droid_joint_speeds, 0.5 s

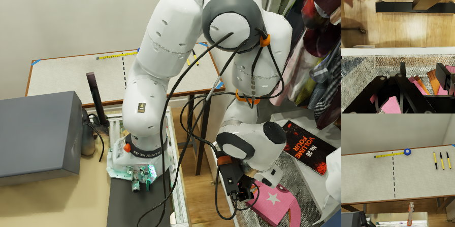R joints -4 19 -9 -162 12 174 -30, -98 -288 -38, -2 15 -99, 99 11 0, 48. Camera -564 -47 932, 65 -2 -76, -3 -100 0

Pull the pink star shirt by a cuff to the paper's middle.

[0.00, 0.04, 0.06, 0.10, 0.09, 0.00, -0.32, 0.46]
